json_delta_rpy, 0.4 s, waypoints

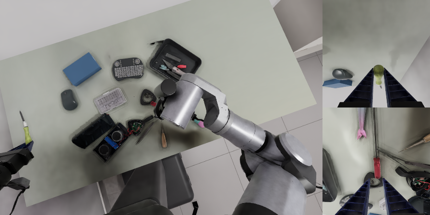R 296 -215 60, 12 11 -99, -71 71 0, 29. L 317 329 63, 44 -3 -90, 12 99 3, 22. Camera 214 -191 702, 11 -4 -99, -33 -94 0

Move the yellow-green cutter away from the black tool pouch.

{"right": {"position": {"x": -0.6, "y": -1.8, "z": -2.3}, "rotation": {"roll": -0.1, "pitch": 0.3, "yaw": -0.1}}, "left": {"position": {"x": -29.1, "y": 28.9, "z": -43.1}, "rotation": {"roll": -0.7, "pitch": 7.3, "yaw": 6.6}, "grip": 0.00}}
